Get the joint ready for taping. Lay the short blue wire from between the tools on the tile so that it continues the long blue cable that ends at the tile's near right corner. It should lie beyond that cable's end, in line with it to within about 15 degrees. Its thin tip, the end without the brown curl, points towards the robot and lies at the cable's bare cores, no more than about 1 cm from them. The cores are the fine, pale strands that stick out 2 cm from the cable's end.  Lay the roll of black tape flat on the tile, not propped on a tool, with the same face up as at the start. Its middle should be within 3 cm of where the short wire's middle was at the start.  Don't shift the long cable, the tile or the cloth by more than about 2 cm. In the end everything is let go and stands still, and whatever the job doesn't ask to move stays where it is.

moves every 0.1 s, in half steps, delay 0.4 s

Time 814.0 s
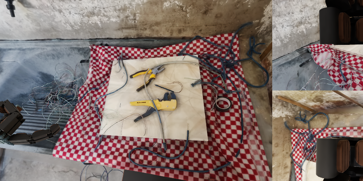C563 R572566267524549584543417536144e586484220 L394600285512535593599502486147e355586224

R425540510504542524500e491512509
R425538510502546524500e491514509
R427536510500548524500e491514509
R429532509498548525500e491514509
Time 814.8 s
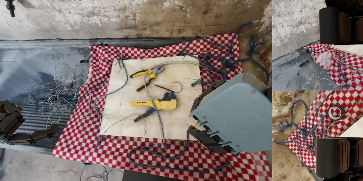C563 R540584274558556560576437485144e583490224 L394600285512535593599502486147e355586224

R448520516492554524500e491514508
R454520517490554524500e491514508
R461518520490554526500e491516508
R467516521488554524500e491516508
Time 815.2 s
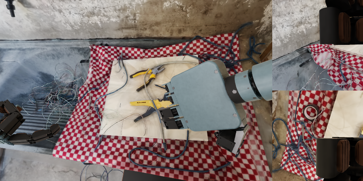C563 R526589278564571529574452454144e581493226 L394600285512535593599502486147e355586224

R473516523488552524500e489516508
R480516526491550522500e491514506
R488514524489552522500e489514506
R494514523491550522500e493514505
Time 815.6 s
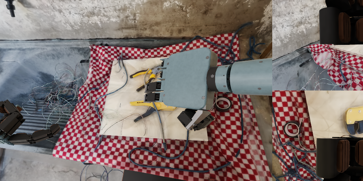C563 R516593283554584495556460428145e579496228 L394600285512535593599502486147e355586224

R502514522493546519500e493514505
R508514523495544517500e491512506
R511514520494542515500e490512504
R513514518496538515500e492512503
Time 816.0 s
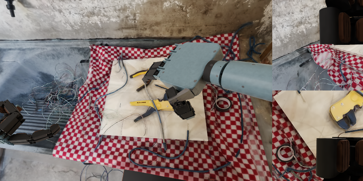C563 R513596290529591471529462412145e577500229 L394600285512535593599502486147e355586224

R517512518496536515500e492512503
R520512513498534511500e494510503
R520510511497530509500e494508503
R517510507497526509500e494508503
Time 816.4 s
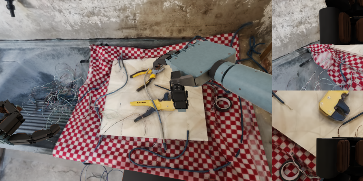C563 R515598295504592461503461408145e575502230 L394600285512535593599502486147e355586224

R517508507499522508500e494506501
R517506503501518506500e496504501
R512506502500514502500e498504500
R508506501498508502500e498504500
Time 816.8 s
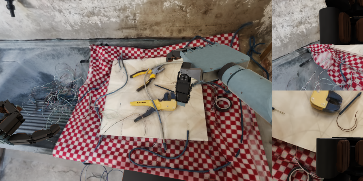C563 R519600299485591461483459411145e574504231 L394600285512535593599502486147e355586224

R504504497e498500500
R502502498e498500500
hold
R497502496
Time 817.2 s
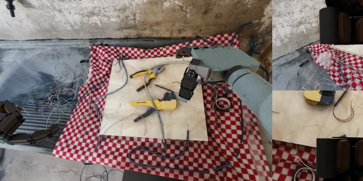C563 R523601301476590464473458413145e573506231 L394600285512535593599502486147e355586224

R499502496
R499502496
hold
R491506493500502500460
R482512489500502500460
R477514485500500500473
R479512485500500500478
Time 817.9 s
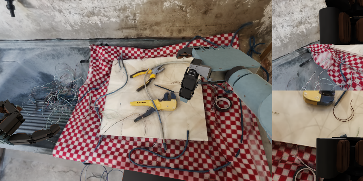C563 R523601301475590464472458414145e573506231 L394600285512535593599502486147e355586224

R482512487e511522506
R484510488e515524508
R486508490
R487508492
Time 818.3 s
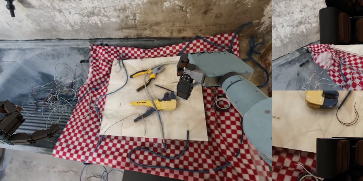C563 R520603299475590465471458414081e571508231 L394600285512535593599502486147e355586224

R489508492
R489508492e509518505
R493504495e515518506
R498506498
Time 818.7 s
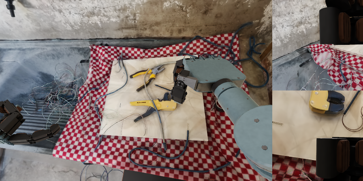C563 R517605296475590464471458414077e572511232 L394600285512535593599502486147e355586224

R496510499
R496510499
R498508498
R498508498e513520504
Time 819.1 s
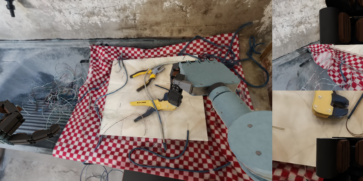C563 R515607295475590464472458414077e572514233 L394600285512535593599502486147e355586224

R498508500e515522504
R498508500
R498506498
R498504498
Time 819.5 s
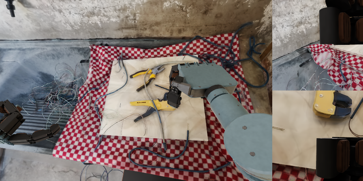C563 R514609295475590464472458414077e572516233 L394600285512535593599502486147e355586224

R498504500
R498504500e511514502
R498504498e512516502
R500506498
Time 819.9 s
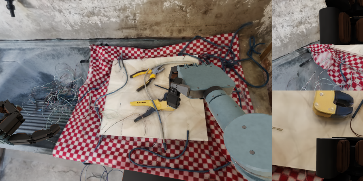C563 R514610295475590464472458414077e574519234 L394600285512535593599502486147e355586224

R500506500
R498504500
R498504498
R498504498
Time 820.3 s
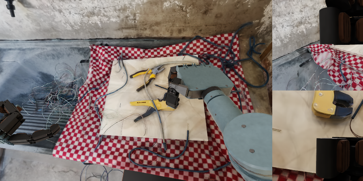C563 R513611295475590464472458414077e575521234 L394600285512535593599502486147e355586224

R498506498
R498504500e508514501
Re510512500
hold
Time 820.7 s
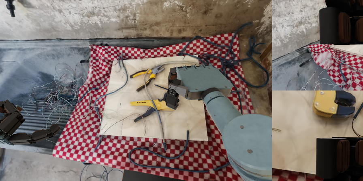C563 R513612295475590464472458414077e575522234 L394600285512535593599502486147e355586224

hold
hold
R500504500
R500506500
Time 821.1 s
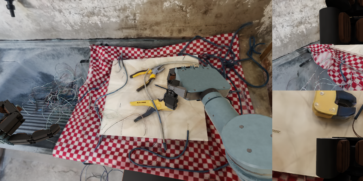C563 R512612295475590464472458414077e576524234 L394600285512535593599502486147e355586224

R500506500
R500506500
R500506498
R500506498
R500504500
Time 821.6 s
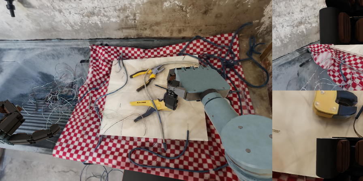C563 R513613295475590464472458414077e576525234 L394600285512535593599502486147e355586224

R500504500
R500504500e508514501
R500504500e510514500
R500506500
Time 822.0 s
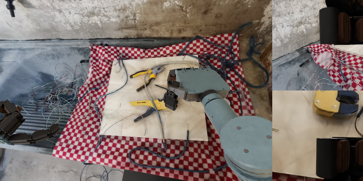C563 R513614295475590464472458414077e576526234 L394600285512535593599502486147e355586224

R500506500
R500504500
R502504500
R502504498
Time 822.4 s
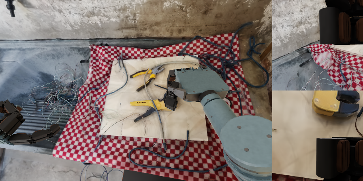C563 R513615295475590464472458414077e577528234 L394600285512535593599502486147e355586224

hold
hold
hold
hold
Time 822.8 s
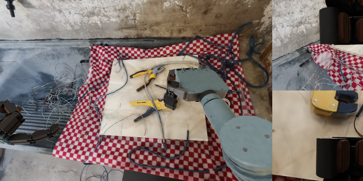C563 R512615296474590465472458414076e577528234 L394600285512535593599502486147e355586224

R502502512500496500500
R506500523500490500500
R508498525500490498500
R508500525500490498500
R506500527500488500500
R506500527500490500500
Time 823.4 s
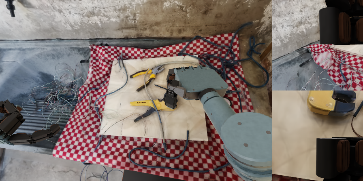C563 R513616297475590464474458413074e577529234 L394600285512535593599502486147e355586224

R506500525500490500500
R506500523500490500500
R507502521500492500500
R507502517500494500500
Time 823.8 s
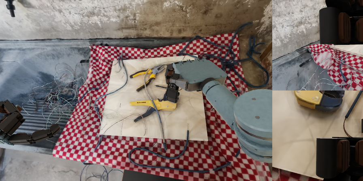C563 R513616302479590461482458411073e579529234 L394600285512535593599502486147e355586224

R505502515500494500500
R505500515
R505500515500496500500
R504500514500494500500
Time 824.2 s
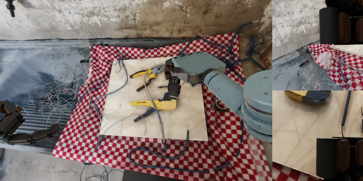C563 R514616307482590460489458410073e579529234 L394600285512535593599502486147e355586224

R504500512500496500500
R504502510500496500500
R503502508
R501500508500496500500
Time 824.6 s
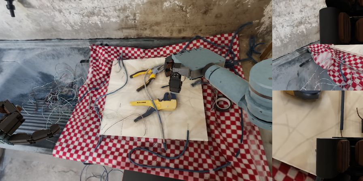C563 R515616310484590459493457410073e578530234 L394600285512535593599502486147e355586224

R501500508
R503502508
R503502506500498498500
R501500506500496498500
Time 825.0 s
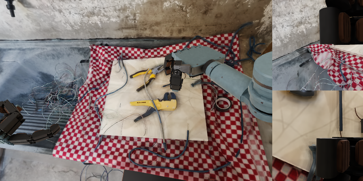C563 R515616312485590458496457410072e577531234 L394600285512535593599502486147e355586224

R501500506
R501502504
R501500504500498500500
R503500504
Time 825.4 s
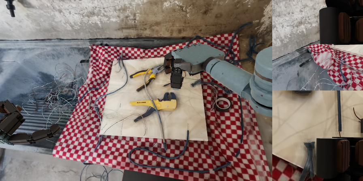C563 R516616313486589458497457410072e575531234 L394600285512535593599502486147e355586224

R503502506502498500500
R501502504
R503500504500498500500
R501500504
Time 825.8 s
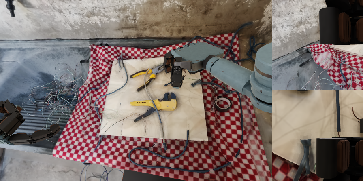C563 R516616314486590458498457410072e573531234 L394600285512535593599502486147e355586224

R501502504500498500500
R503502504
R503500504500498498500
hold
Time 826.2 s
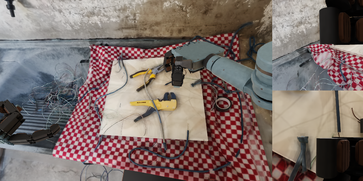C563 R516616315487590458500458409072e572532234 L394600285512535593599502486147e355586224

hold
hold
hold
hold
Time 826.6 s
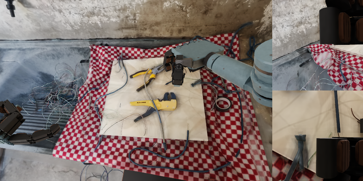C563 R516616316487590457501457410072e571532234 L394600285512535593599502486147e355586224

hold
R501496496
R504492489
R507486491
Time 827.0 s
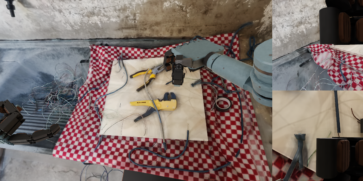C563 R517616316488590458501457410072e571532234 L394600285512535593599502486147e355586224

R505484491
R494490489500506502500
R481496485500510502500
R479500483498512502500
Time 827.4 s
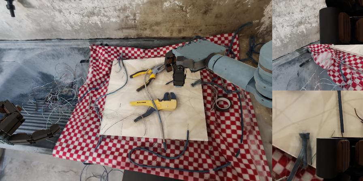C563 R518615315489590458501458409075e573531234 L394600285512535593599502486147e355586224

R477500481498512500500
R477500481500510500500
R479500485500508500500
R479500483500510500500
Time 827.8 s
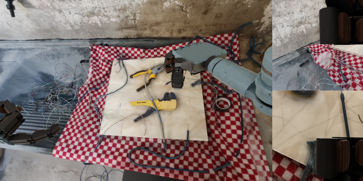C563 R516614312486590458496458410077e577529234 L394600285512535593599502486147e355586224

R479500481500512500500
R477500481500510500500
R477500481500510502500
R477502481500512500500e489514498
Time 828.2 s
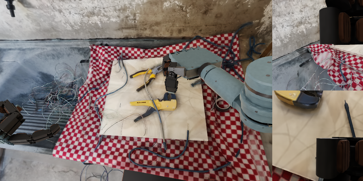C563 R512614309483590460488457410077e576529234 L394600285512535593599502486147e355586224

R479502485500510500500e489514498
R486506490
R497512496
R502510498
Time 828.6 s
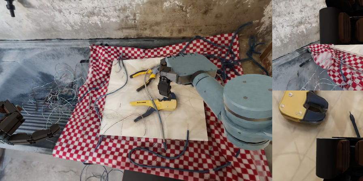C563 R508614305479590462479458412077e573530234 L394600285512535593599502486147e355586224

R501506496
R508502489500498500500
R518500483
R521500480500496498500e535498503
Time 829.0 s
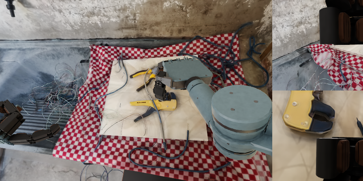C563 R505615303477590463477458412077e572532233 L394600285512535593599502486147e355586224

R518500483e533500503
R520500487498496502500
R524500484
R520500489500496500500
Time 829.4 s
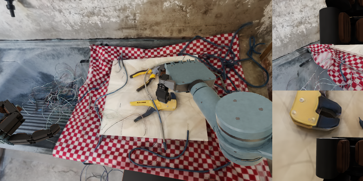C563 R507615301478590463479458412079e575531234 L394600285512535593599502486147e355586224

R521500495
R528500496500496498500
R522500497
R522500497500496500500
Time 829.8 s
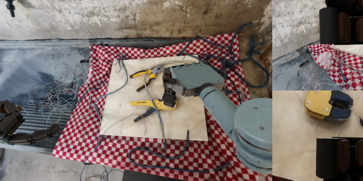C563 R511615297478590461482457411080e581531234 L394600285512535593599502486147e355586224

R526500496
R524500498500498500500
R511496504
R502492512
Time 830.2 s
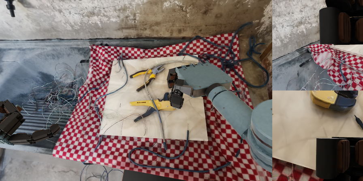C563 R516615296480590461485458411079e586529234 L394600285512535593599502486147e355586224

R501492520502512498500
R504494524501524496500
R500494514499520496500
R500494514499520496500
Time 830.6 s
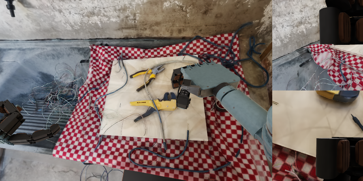C563 R519615296481590460486457411079e589528234 L394600285512535593599502486147e355586224

R501496518501522496500
R500496514502518498500
R500496510500512498500
R502498510500512498500
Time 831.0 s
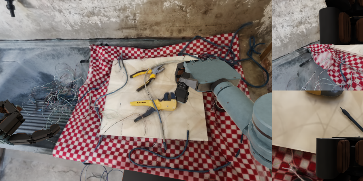C563 R521613301479591464471458414079e584528234 L394600285512535593599502486147e355586224

R504500510500514500500
R504502510500512500500
R504500510500510498500
R503500508498510498500
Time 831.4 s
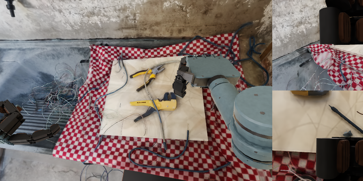C563 R521612304476592467459460418079e578529234 L394600285512535593599502486147e355586224

R503500508500510500500
R503500506500506500500
R501502504500506500500
R503500506500508500500
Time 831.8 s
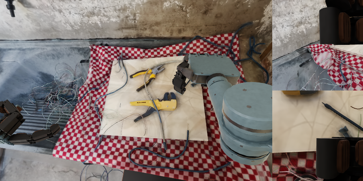C563 R523612306475592469451460422079e575530234 L394600285512535593599502486147e355586224

R503500504
R501500504500504500500
R501500504500506500500
R501500504500506500500
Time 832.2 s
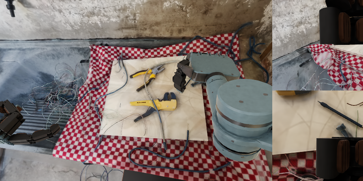C563 R524612308473592471447460425079e573531233 L394600285512535593599502486147e355586224

R503500504
R503500504500504500500e500514498
R503500504500506500500e498516498
R500502502500506500500
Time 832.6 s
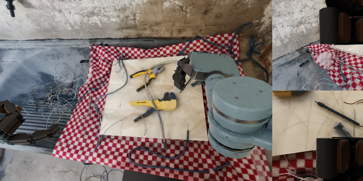C563 R524612309472592472444461427079e571532233 L394600285512535593599502486147e355586224

R500502502500504500500
R501500504500504500500
R503500504500506500500
R501500504
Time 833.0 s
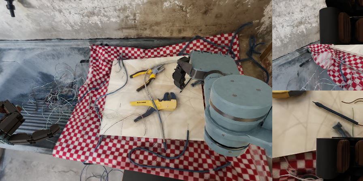C563 R525612309472592473441461429079e570534233 L394600285512535593599502486147e355586224

hold
hold
hold
hold
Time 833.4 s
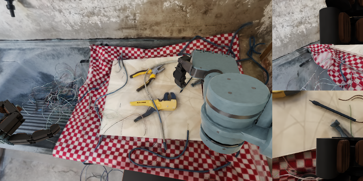C563 R525612310471592474438461432079e569535232 L394600285512535593599502486147e355586224

hold
R495506493
R488512486500496500500
R488512486500494498500
R492508491
R495506495
R498508498
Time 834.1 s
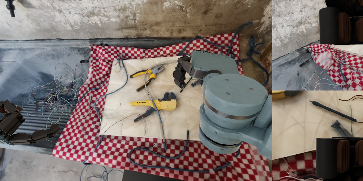C563 R525613310471592474438461432079e568535232 L394600285512535593599502486147e355586224

R495506495e506514499
R492502489e508512499
R490502489
R492502491
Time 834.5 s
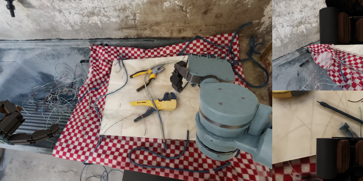C563 R523615308472592473439461430079e568536232 L394600285512535593599502486147e355586224

R492502489
R490500489
R493500493
R497502494498492502500
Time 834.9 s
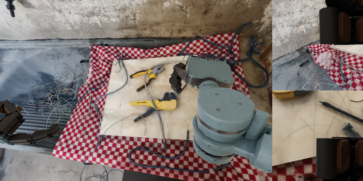C563 R522615307472593474439462430080e568538232 L394600285512535593599502486147e355586224

R499502492498484502500e535502506
R501500492500486500500e533504505
R499502494500492500500
R499502494500490500500
